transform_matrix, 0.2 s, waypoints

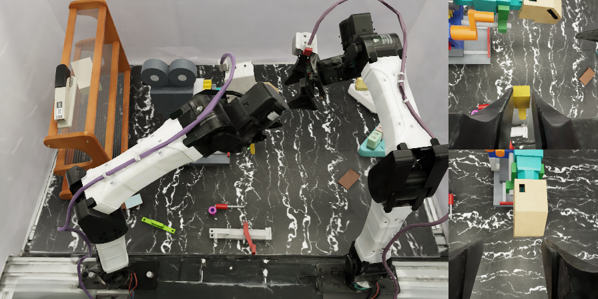R 377 -127 289, 10 89 -45, 99 -7 10, 66. L 261 -28 313, 78 -12 -61, 0 -98 19, 18. Camera -172 -4 921, 52 4 -85, 2 -100 -4
right matrix: -0.061 0.993 0.105 0.377 0.458 -0.066 0.886 -0.127 0.887 0.102 -0.451 0.289; gripper: 0.066
left matrix: 0.624 -0.002 0.782 0.261 0.151 -0.981 -0.123 -0.028 0.767 0.195 -0.611 0.313; gripper: 0.018

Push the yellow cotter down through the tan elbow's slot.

right matrix: -0.168 0.972 0.164 0.369 0.462 -0.069 0.884 -0.154 0.871 0.224 -0.438 0.280; gripper: 0.067
left matrix: 0.448 -0.014 0.894 0.295 0.144 -0.986 -0.087 -0.036 0.882 0.168 -0.440 0.342; gripper: 0.000
